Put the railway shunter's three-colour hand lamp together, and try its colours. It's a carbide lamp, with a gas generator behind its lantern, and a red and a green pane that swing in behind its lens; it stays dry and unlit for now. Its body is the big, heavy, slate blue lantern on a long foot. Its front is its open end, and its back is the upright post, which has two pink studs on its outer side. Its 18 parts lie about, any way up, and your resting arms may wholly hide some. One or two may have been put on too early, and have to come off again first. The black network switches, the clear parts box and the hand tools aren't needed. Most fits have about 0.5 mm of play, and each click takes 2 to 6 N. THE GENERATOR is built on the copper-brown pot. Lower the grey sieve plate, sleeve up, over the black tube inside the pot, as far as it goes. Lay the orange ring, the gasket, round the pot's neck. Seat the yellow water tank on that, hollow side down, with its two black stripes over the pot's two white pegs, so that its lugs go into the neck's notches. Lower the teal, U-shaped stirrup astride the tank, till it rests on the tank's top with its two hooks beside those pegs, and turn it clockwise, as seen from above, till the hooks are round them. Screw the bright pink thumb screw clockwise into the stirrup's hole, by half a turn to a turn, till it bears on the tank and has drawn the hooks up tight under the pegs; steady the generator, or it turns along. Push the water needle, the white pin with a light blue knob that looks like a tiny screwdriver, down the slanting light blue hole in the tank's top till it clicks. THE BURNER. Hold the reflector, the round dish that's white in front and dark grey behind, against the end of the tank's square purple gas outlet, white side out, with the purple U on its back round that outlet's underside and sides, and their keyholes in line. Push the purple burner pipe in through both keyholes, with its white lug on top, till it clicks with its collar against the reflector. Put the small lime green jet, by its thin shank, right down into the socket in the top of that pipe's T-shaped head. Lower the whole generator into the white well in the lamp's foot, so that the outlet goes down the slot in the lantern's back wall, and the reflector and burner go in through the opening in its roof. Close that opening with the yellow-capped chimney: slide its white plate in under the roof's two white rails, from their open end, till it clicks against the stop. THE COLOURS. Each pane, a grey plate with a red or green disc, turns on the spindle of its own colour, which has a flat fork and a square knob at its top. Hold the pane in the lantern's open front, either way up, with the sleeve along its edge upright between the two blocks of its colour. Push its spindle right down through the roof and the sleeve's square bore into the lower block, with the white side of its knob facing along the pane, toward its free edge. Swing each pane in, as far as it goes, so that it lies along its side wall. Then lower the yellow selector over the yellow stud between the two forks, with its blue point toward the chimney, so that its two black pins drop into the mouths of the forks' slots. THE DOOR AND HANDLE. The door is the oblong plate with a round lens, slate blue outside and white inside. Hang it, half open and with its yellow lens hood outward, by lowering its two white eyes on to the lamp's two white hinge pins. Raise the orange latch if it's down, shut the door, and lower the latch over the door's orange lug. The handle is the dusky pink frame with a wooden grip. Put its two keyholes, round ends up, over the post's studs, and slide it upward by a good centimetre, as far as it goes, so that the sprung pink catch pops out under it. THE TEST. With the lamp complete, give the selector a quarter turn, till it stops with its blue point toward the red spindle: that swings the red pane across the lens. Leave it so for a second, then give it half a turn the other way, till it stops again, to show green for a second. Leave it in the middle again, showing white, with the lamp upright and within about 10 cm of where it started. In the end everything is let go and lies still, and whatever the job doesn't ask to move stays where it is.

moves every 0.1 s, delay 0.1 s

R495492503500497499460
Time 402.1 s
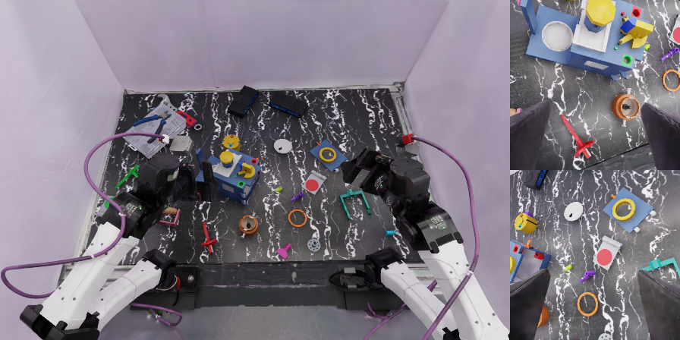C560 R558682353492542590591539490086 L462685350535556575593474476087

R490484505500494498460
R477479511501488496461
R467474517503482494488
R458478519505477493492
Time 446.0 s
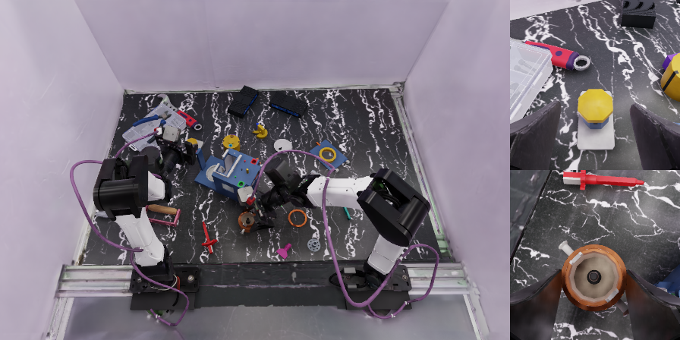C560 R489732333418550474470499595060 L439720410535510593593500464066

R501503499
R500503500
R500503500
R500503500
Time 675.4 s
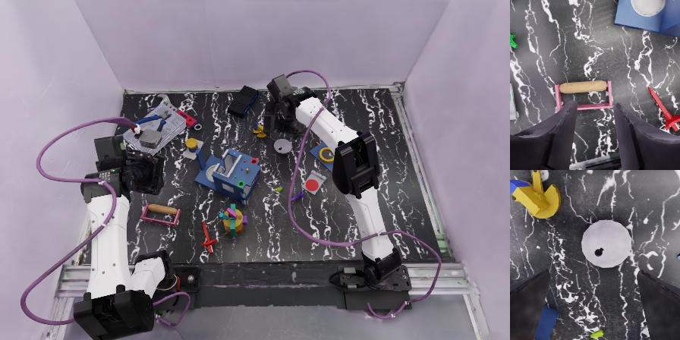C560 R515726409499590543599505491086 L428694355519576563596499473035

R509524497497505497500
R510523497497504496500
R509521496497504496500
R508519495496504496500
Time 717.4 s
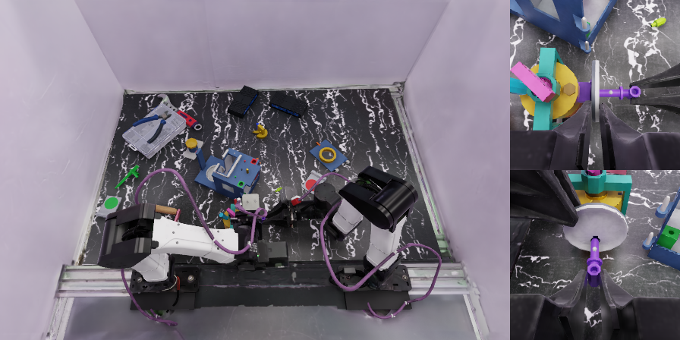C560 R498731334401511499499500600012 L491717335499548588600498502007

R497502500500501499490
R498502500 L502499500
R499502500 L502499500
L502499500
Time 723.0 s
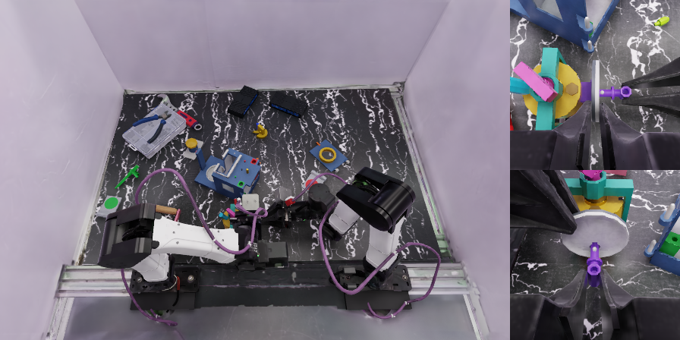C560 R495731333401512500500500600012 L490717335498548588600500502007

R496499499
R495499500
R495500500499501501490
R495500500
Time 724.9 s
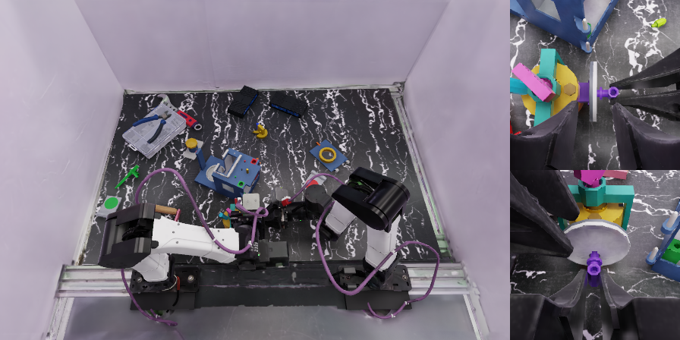C560 R492731333401511501501501600012 L491716335498548588600499503032

L496498487
L495499488
L495500488
L495500490
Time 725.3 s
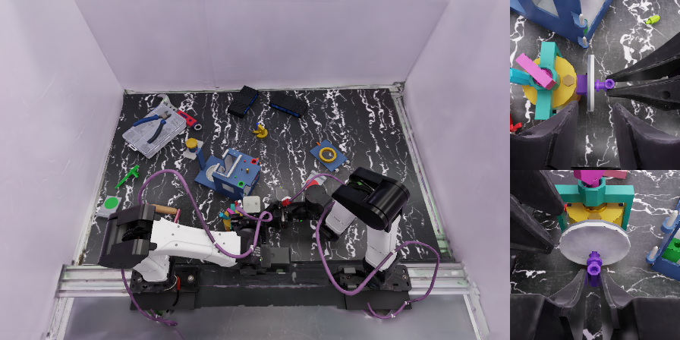C560 R492731333401511501501501600012 L492714332500548588600497502032

L495501492
L494502495
L495503496
L495503496
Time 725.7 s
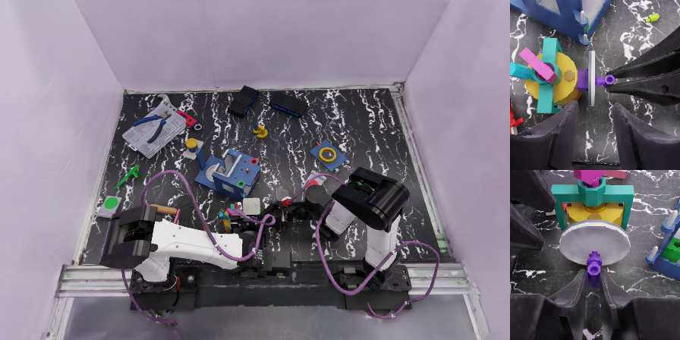C560 R492731333401511501501501600012 L492714331499548588600497502032

L496503496
L497503496
L498502497
L498502498
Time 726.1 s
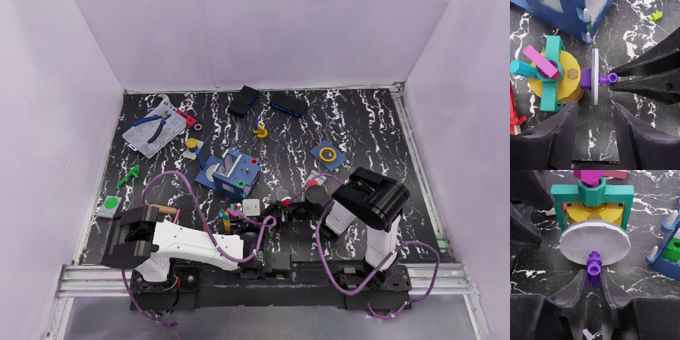C560 R492731333401511501501501600012 L491714330498548588600499503032

hold
hold
hold
L497497490494498501468
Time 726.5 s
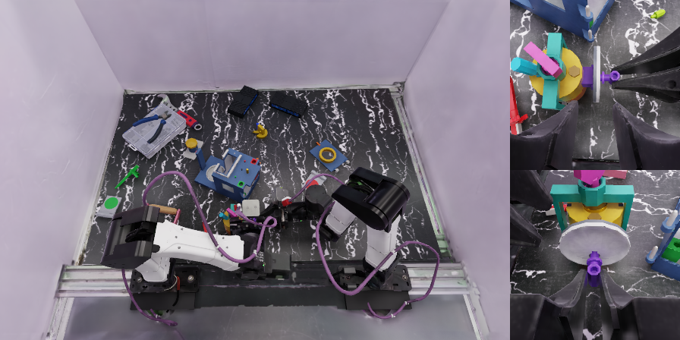C560 R492731333401511501501501600012 L491714330498548588600500503032

L494495480488496502468
L488496478482493504479
L481502480478491507500
L473508485476490510500
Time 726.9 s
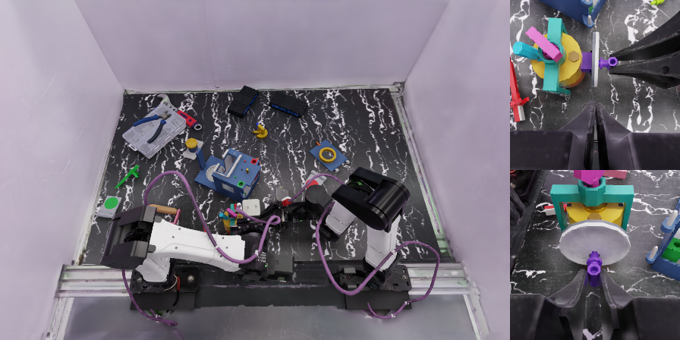C560 R492731333401511501501501600012 L491713326497555583600499505000

L470509487475489510500
L472507488474490509500
L474505487473491508500
L476502487473493507500
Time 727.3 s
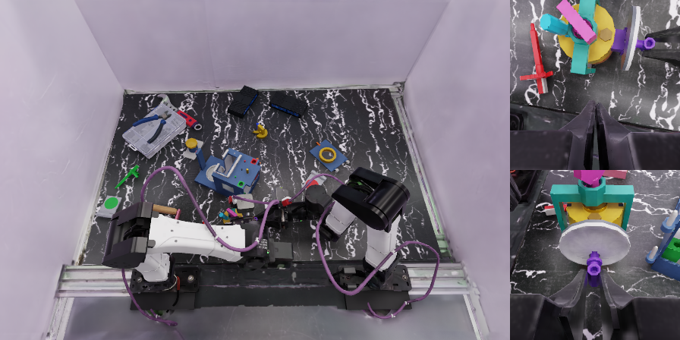C560 R492731333401511501501501600012 L484716322481573566598510517000

L477500488472494506500
L479499488472495504500
L480498488471496503500
L482496489471497501500
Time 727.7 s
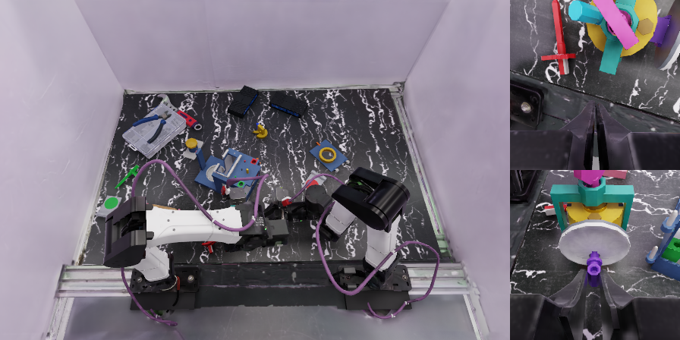C560 R492731333401511501501501600012 L477718320471585544595521523000

L484495489470497499500
L486493491471498496500
L488492491471498494500
L489491493472499490500
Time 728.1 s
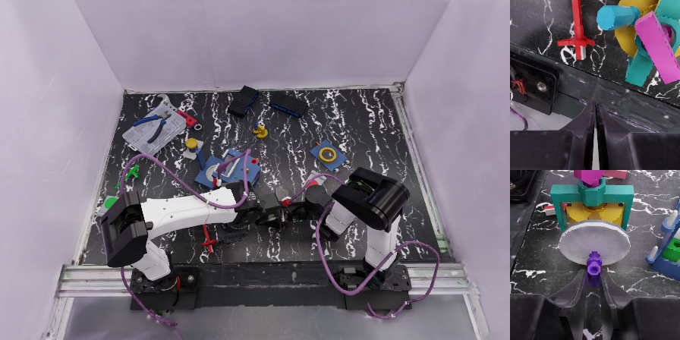C560 R492731333401511501501501600012 L472719319468593517593527525000

L491490495472500488500
L492489497473500485500
L493489499475501483500
L494489501477501479500
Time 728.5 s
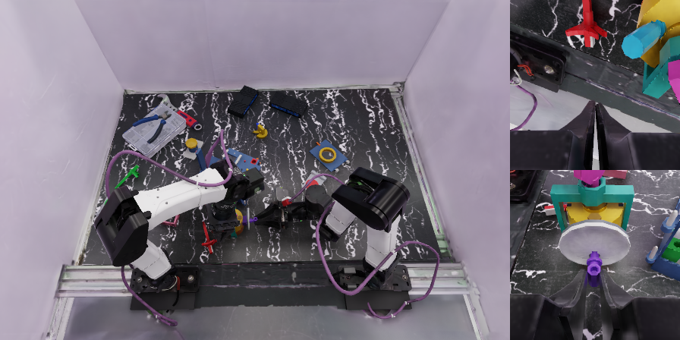C560 R492731333401511501501501600012 L469718320476597492593525525000

L494489504479501477500
L493489507482501475500
L493490509484502473500
L491491511487502471500
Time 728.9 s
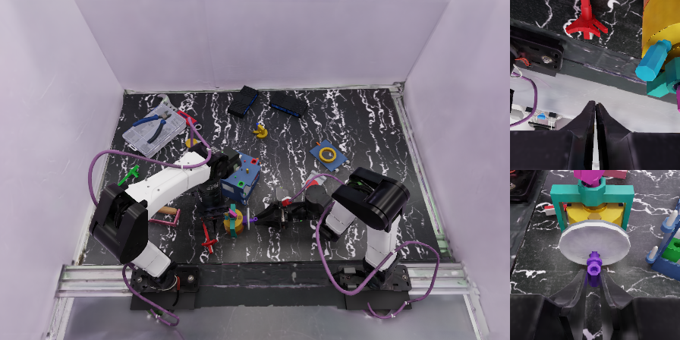C560 R492731333401511501501501600012 L466715323495596474595513528000

L491493512490502470500
L489495514493501469500
L488497515496501469500
L485499515500501468500
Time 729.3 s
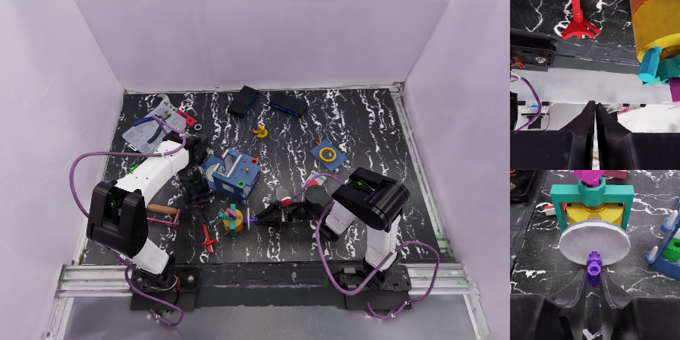C560 R492731333401511501501501600012 L462713329516593467595495532000

L484501516503500468500
L483504516507500469500
L482506517510499469500
L482509517514498471500
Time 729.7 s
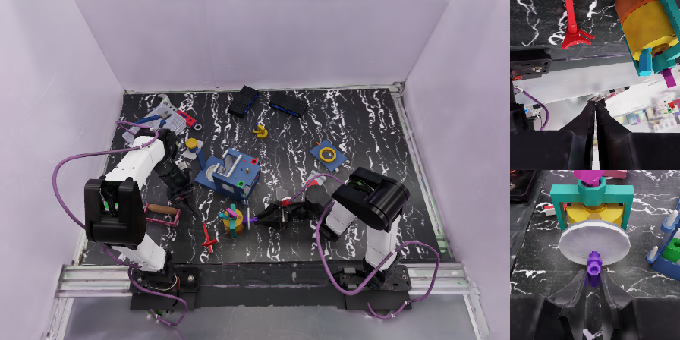C560 R492731333401511501501501600012 L455712336543585469587470538000

L481511517517497471500
L482514517520496473500
L482516517522496474500
L488521515524495476500
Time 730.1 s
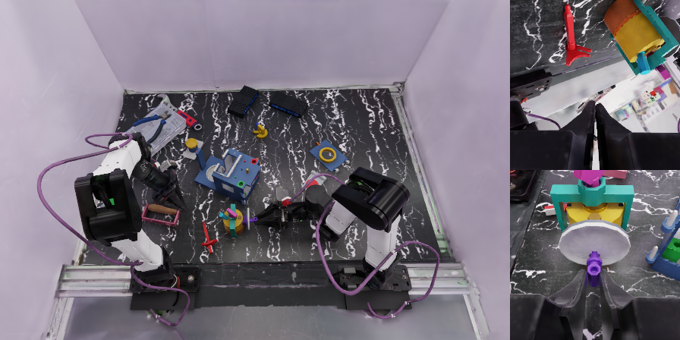C560 R492731333401511501501501600012 L447714341563576482575448540000

L493525514526495477500
L514526508523496479500
L530524505521497481500
L538520504518498484500
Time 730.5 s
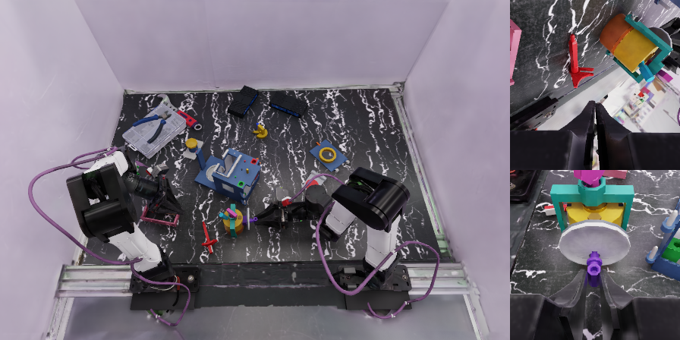C560 R492731333401511501501501600012 L444721343576565496562430536000

L543512501514499485500
L542504501512498487500
L540498500509498487500
L534495500507497488500
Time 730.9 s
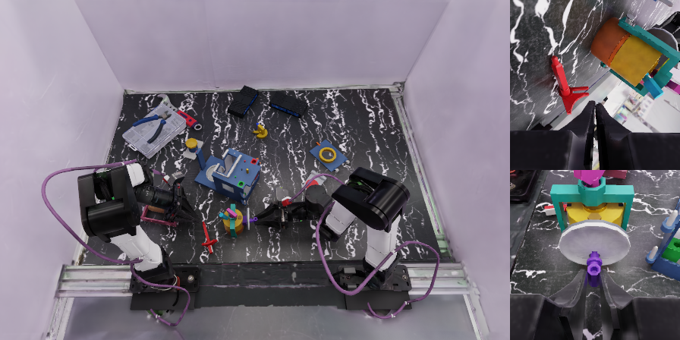C560 R492731333401511501501501600012 L455726339581558498556423531000

L529496505506496490500
L525497506505495492500
L521497507505496493500
L518496508505496493500
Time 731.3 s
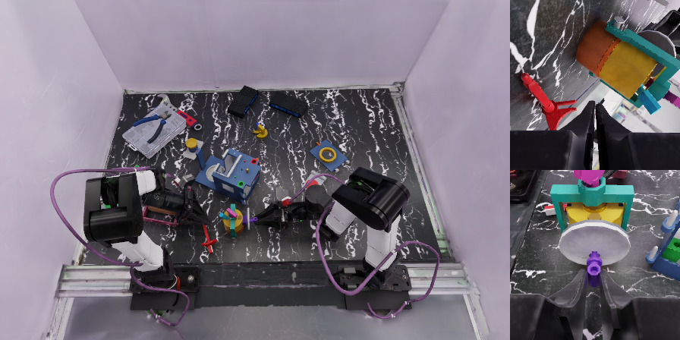C560 R492731333401511501501501600012 L464727338583555498553420529000

L516496507505497493500
L515496505505497493500
L515496504505498493500
L513495504505498493500
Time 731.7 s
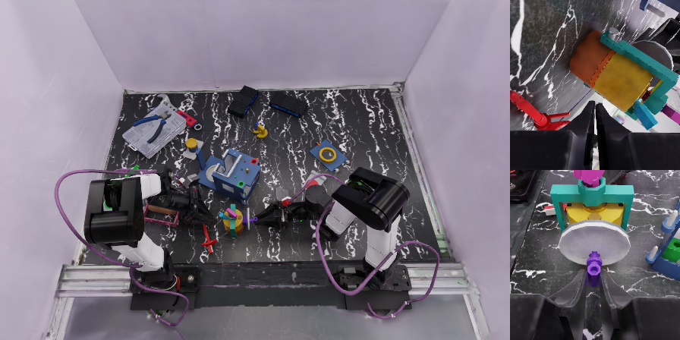C560 R492731333401511501501501600012 L467728339583555500553420530000

L511494503505499493500
L510493502505499493500
L509493502505499493500
L509492501505499493500
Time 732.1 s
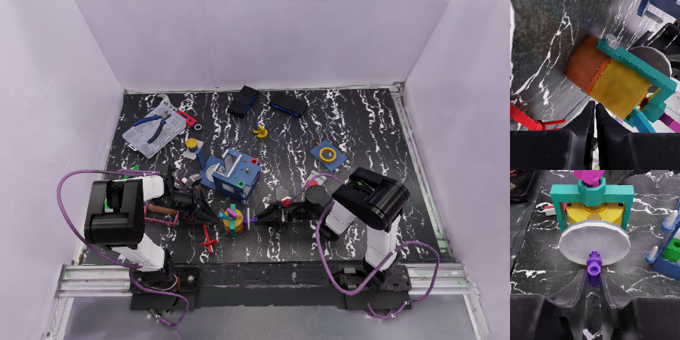C560 R492731333401511501501501600012 L469729339583555501552420530000

L508493500504500493500
L507493500504500493500
L506493499504500493500
L505493499505500493500
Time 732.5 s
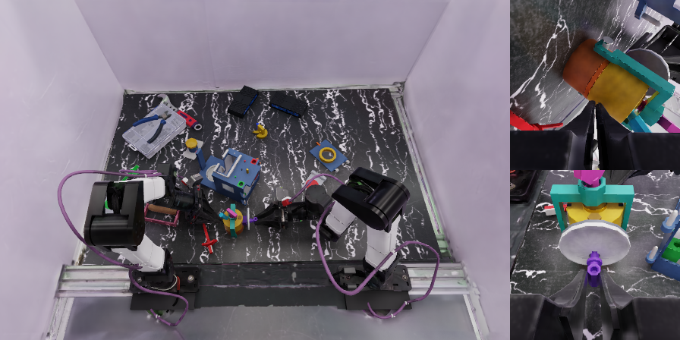C560 R492731333401511501501501600012 L470729340583555501552420531000

L505493499505500493500
L505493499505501493500
L504493500504500494500
L503494501503500495500
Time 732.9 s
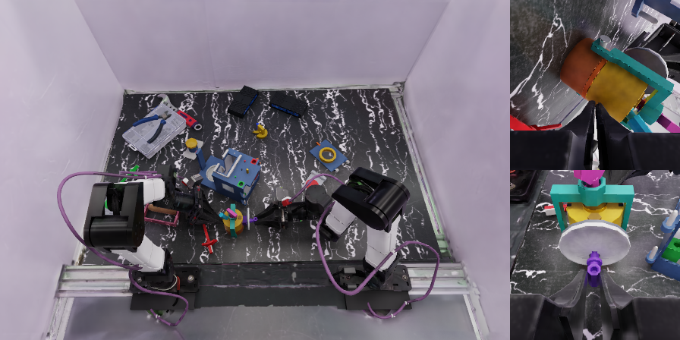C560 R492731333401511501501501600012 L471728339585553502550419530000

L502496500502500497500
L501498500
hold
hold
